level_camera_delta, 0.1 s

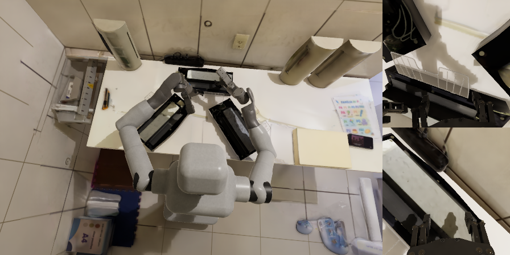R 195 1049 650, -32 55 77, 74 -36 56, 58. L 45 1052 526, 36 91 17, -92 38 -7, 72. Camera 1175, 1 95 30, 100 -2 0

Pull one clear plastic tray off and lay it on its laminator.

R500500500500500500501 L507511501507511527500
